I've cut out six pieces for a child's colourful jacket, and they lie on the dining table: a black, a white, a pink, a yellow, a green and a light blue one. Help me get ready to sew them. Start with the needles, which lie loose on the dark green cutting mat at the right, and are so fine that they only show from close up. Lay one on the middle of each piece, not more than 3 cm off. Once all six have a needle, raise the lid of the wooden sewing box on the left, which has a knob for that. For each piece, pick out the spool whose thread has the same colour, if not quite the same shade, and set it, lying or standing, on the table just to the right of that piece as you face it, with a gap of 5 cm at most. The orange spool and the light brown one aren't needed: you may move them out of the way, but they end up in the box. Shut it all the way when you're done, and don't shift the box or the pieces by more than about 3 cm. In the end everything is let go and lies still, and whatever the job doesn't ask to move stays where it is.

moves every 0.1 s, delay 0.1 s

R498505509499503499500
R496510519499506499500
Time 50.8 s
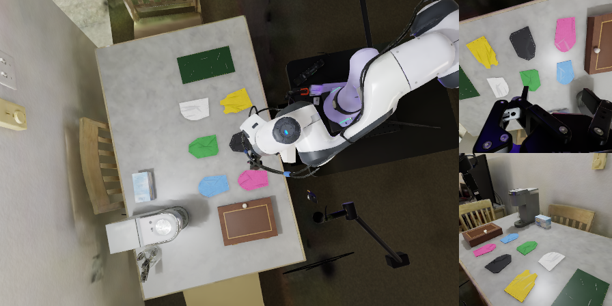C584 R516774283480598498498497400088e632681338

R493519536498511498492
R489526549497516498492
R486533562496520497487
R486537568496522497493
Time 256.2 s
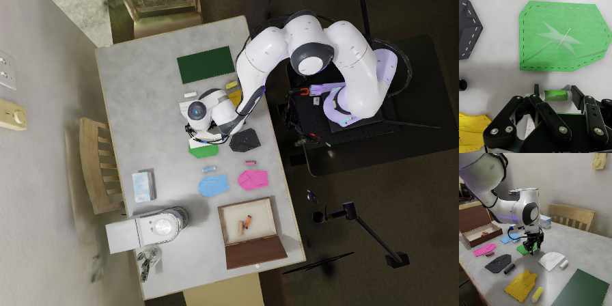C584 R466854315497600499402496481056e555721358

R492505492
R493506492
R495505494
R497504497
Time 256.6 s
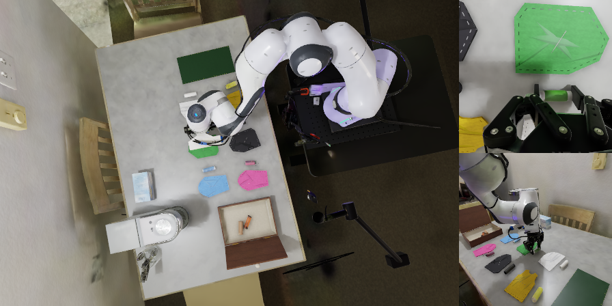C584 R465854313495600500402495480056e555722358

R498501500
hold
R500498502
R501499501
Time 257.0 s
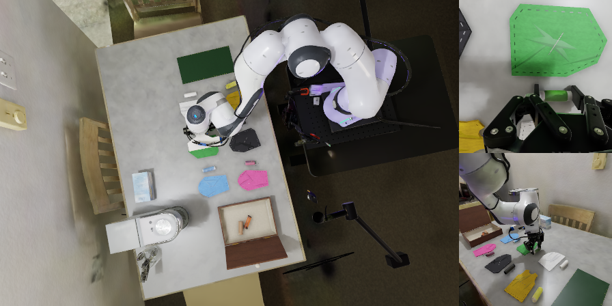C584 R464855312495600499402495481056e554724357

R502499500
R502499500
R502499500
R502499500
R502499500
R502499500
R502499500
R502499500
R502499500
R502499500
R502499500
R502499500
R502499501
R501498501
R501498501
R501498501500500500514
R501498501499500500514
R501498501499500500514
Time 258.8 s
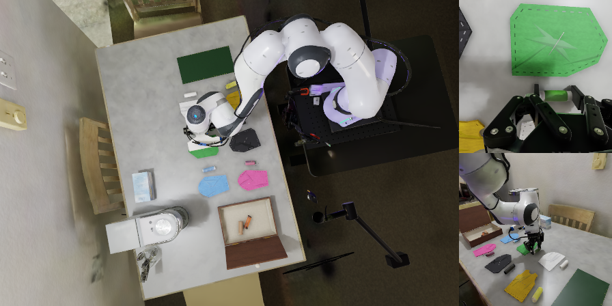C584 R464855312495600500402495481059e554724357

R501498500499500500508
hold
hold
hold
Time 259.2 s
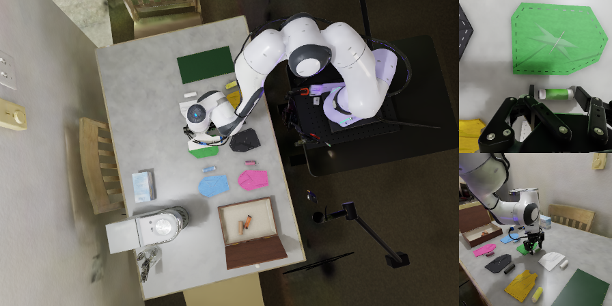C584 R464855313495600499402495481070e554723358

hold
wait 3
R500490500
R500479500
R504465493
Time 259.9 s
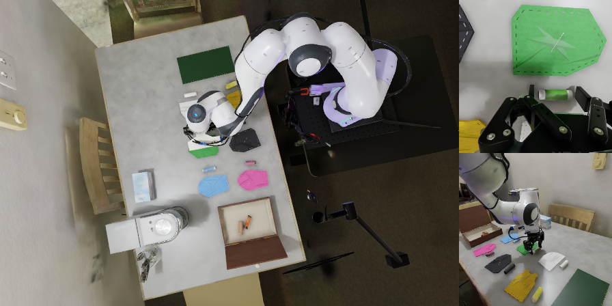C584 R464853312494600498402494481070e555722358

R509456487
R518457476503485498500
R524462469505469498500
R530468458506457498500
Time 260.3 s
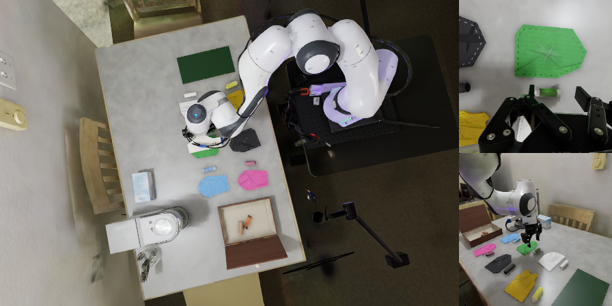C584 R465843306493600497404493473070e558717357

R533472452505450498500
R535473447505447498500
R534472446506446499500
R533471446506446499500
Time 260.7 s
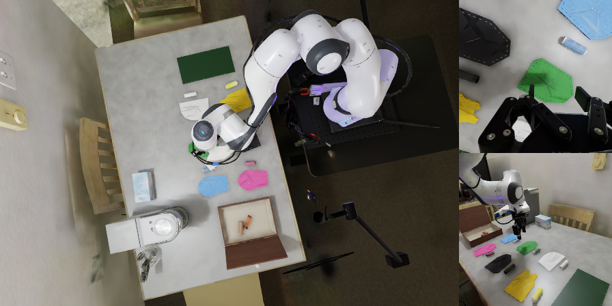C584 R475834289497600496429495430070e561712354

R532470445505445500500
R530470445505445500500
R528471444505445500500
R526472442504445501500
